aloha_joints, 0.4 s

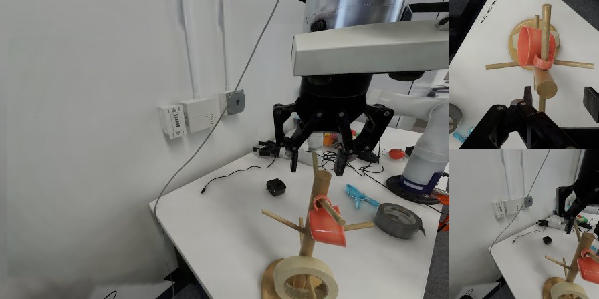R joints 13 4 9 -108 -1 113 75, 545 213 355, 1 -1 -100, 79 61 0, 60. Camera 442 468 517, 71 -54 -45, -63 -77 -6
[0.218, 0.076, 0.157, -1.885, -0.016, 1.973, 1.302, 0.69]

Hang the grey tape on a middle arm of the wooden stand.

[0.147, -0.013, 0.087, -1.938, 0.041, 1.889, 1.044, 0.69]
